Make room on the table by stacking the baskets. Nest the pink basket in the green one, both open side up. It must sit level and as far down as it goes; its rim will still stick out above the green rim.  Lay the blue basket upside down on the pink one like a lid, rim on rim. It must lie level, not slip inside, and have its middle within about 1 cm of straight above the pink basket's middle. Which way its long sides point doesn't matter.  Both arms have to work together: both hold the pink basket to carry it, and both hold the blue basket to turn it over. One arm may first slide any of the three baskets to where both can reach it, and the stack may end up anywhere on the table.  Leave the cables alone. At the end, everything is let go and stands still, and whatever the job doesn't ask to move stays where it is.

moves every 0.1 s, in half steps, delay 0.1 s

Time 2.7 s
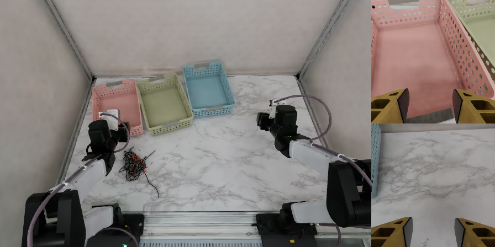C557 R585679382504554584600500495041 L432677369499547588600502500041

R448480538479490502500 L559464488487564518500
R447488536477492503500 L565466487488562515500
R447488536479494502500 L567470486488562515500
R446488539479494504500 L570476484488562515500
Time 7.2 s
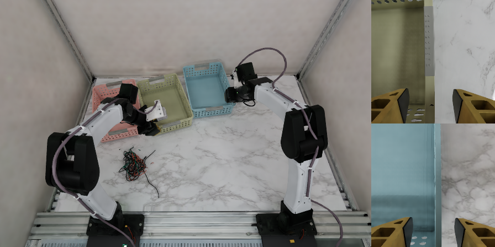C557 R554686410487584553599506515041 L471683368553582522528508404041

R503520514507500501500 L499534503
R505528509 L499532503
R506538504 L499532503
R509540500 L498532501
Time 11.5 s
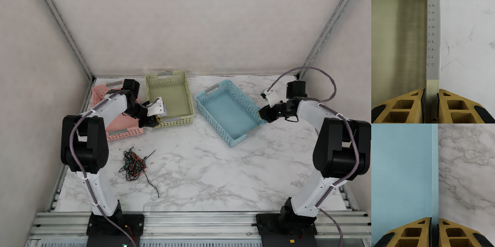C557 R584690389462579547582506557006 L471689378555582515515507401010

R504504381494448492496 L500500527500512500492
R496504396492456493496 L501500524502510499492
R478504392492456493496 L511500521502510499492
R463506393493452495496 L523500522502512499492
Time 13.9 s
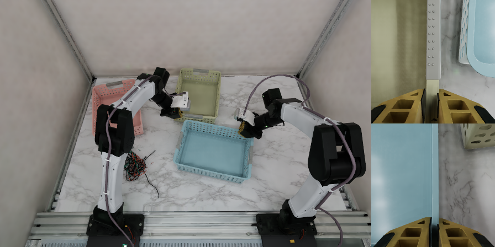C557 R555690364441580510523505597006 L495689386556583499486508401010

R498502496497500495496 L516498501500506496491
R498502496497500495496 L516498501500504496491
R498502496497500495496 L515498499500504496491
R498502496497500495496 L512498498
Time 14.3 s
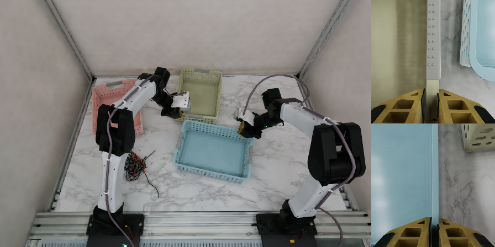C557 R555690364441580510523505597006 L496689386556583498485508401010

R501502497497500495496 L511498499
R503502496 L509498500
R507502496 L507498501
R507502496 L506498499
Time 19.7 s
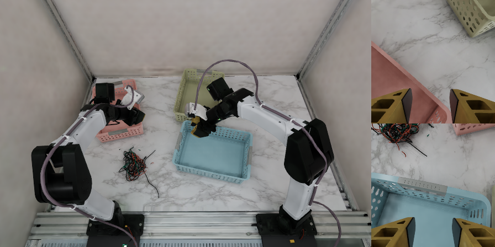C557 R504673357431572495499506600036 L450675380540574555581500441035

R409488533515504508500 L404462509521458501500
R406492531515504508500 L398462512521456501500
R404492532515504508500 L396462508519456502500
R406492532515504508500 L401464508520458503500
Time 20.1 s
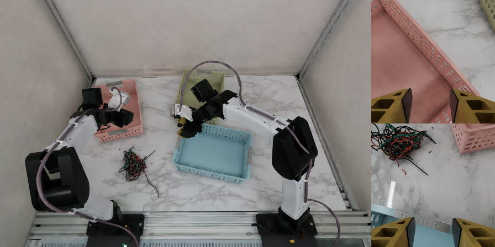C557 R490673357430571493496505600036 L437676380531572562590498457035

R406492531514504511500 L400464507520456503500
R405492529514504511500 L399464505520454503500
R411492528514504511500 L404462507520458503500
R408492527514504511500 L400462507521454505500
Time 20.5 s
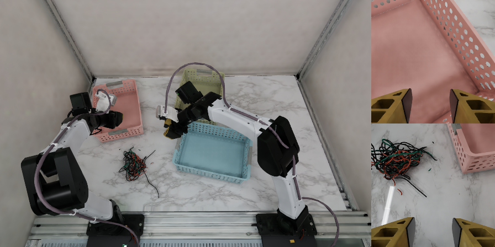C557 R476675357428569492492504600036 L424678379520571567597496475035

R408492527514504511500 L399462505519452506500
R420490528514504511500 L412464505519458506500
R428494526514504509500 L415464506519456506500
R437494526514504509500 L422466506516458505500
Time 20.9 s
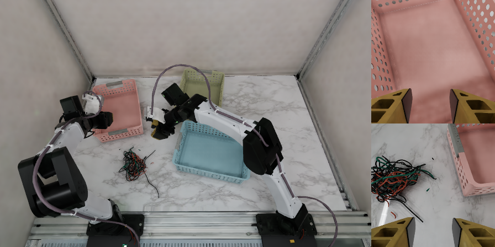C557 R464676357426567491489502599036 L413679379509570571600494493035

R439494527514504509500 L426468504516460505500
R453496522512506505500 L435466504514464506500
R458498519509506504500 L441472503513468507500
R465500520509506504500 L447476502513470507500
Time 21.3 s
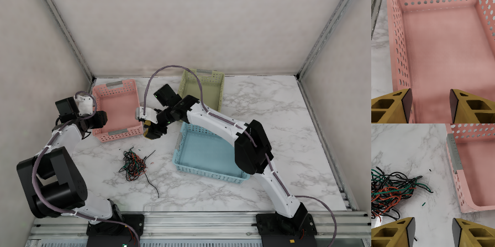C557 R457676358424565491488499599036 L406679379500569573600493507035

R469502518509506504500 L449478502514472509500
R472506516508506503500 L449482502511474508500
R471502517508506503500 L450480503511474508500
R467498519509506504500 L450480503512474510500
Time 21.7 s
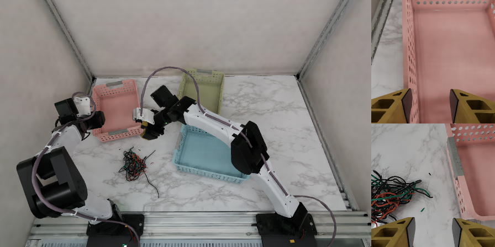C557 R454678358424564491487499599036 L403679378495568573599492514035

R471498517509506504500 L453482504511476508500
R479502515508506503500 L458484501511480508500
R486500516507506501500 L461482502509482509500
R487498518507506501500 L465484502509486509500
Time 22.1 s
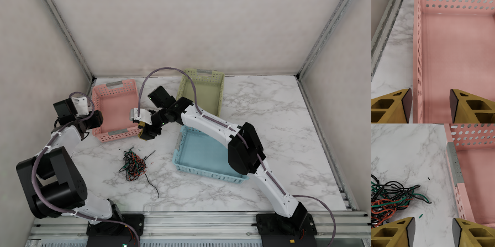C557 R451678358423563491486498599036 L401679378491567573598491520035

R487496518508508503500 L468482503509486509500
R489498517507508501500 L471482504509488509500
R491500514505506502500 L471484504507488510500
R490498512505504502500 L475484504506490508500
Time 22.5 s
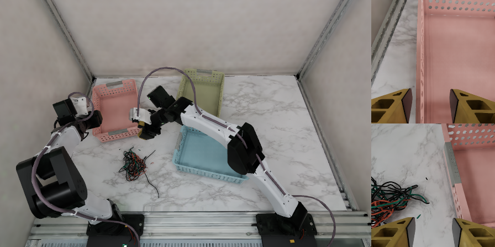C557 R451678359423564492488497599036 L399679378489567574597492521035

R492494511505502504500 L483488502505492506500
R493492508505502504500 L491490500505496504500
R496492505 L497494499
R496494502 L500492500
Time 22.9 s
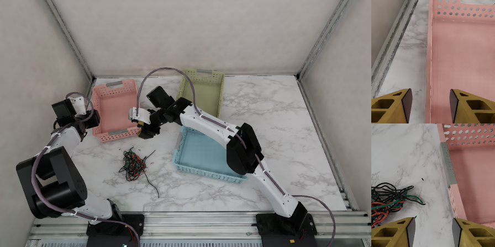C557 R450678360423563495489495599036 L397678379485565575597494525035

L500490500
L502492499
L502492499
L502492499
L500492500
L500492500
L500492500
L500494500
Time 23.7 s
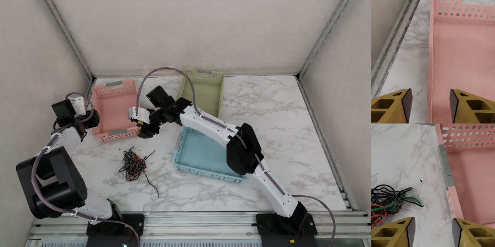C557 R450678360422563495490494599036 L397678379484564575597494525035

hold
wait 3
L497516513
L494530523503500501500
L491540531
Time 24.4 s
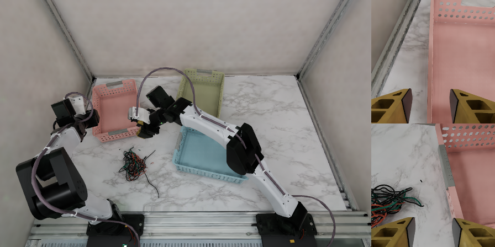C557 R450678360422563495490494599036 L396677379484564576597494525035

L496544527
L500550518
L503546514
L504552512
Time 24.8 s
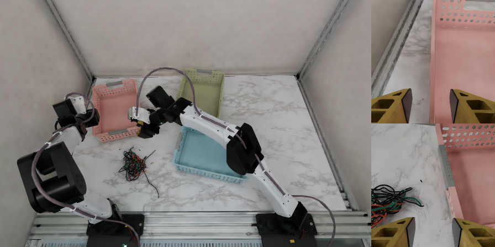C557 R450678360422563495490494599036 L395679382483562577597495525035

L505556509
L505554506
L505550506
L505550506
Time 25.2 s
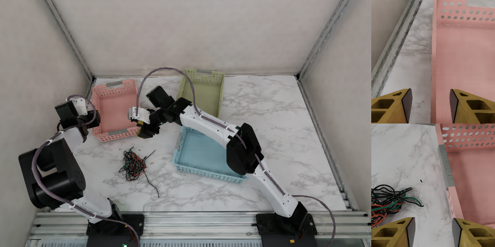C557 R450678360422563495490494599036 L395682383483561577597495525035

L505550506
L507546505
L506538504
L506536504
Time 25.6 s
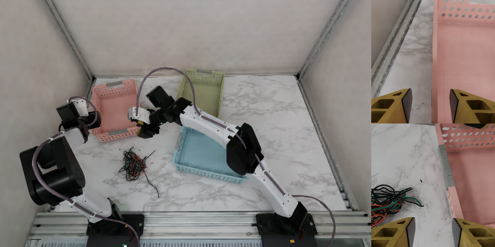C557 R450678360422563495490494599036 L394684383483561577597495525035

L507536501494502496500
L507536501494502496500
L506532499494502496500
L506520499
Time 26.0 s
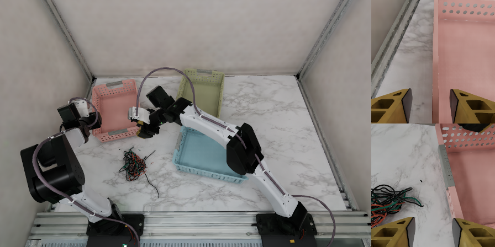C557 R450678360422563495490494599036 L394687383483562576597495525035

L505506502
L504500503
L504500503
L504500503
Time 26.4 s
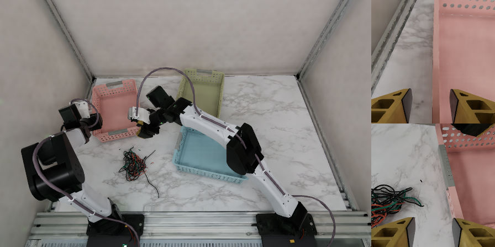C557 R450678360422563495490494599036 L395689383484563576597494525035

hold
hold
hold
hold
L500500500500500500465
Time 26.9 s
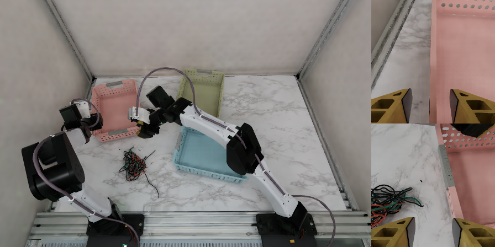C557 R450678360422563495490494599036 L395689383484563576597494525035

L500500500500500500465
L500500500500500500487
hold
hold
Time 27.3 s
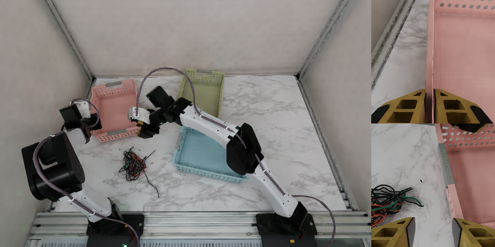C557 R450678360422563495490494599036 L395689383484563576597495525005

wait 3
L512502501500502500496
L525504501500506500496
L547504503500512500496
L559504501500514500496
L564504498500516500496
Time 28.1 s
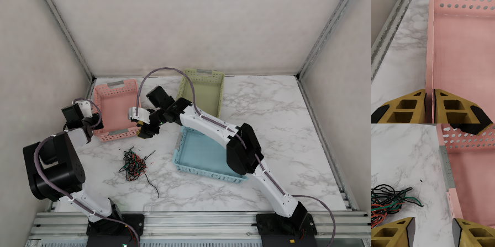C557 R450678360422563495490494599036 L398689384485562577597495523005

L547504491499512498496
L541504488496510497496
L539504484496510497496
L544504484495510498496
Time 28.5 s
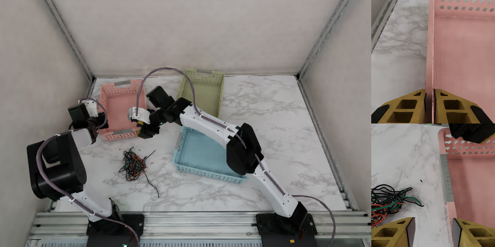C557 R450678360422563495490494599036 L403689386488561578598495519005

L544504484495510498496
L539504484494510496496
L534504483495508498496
L534506483494508496496
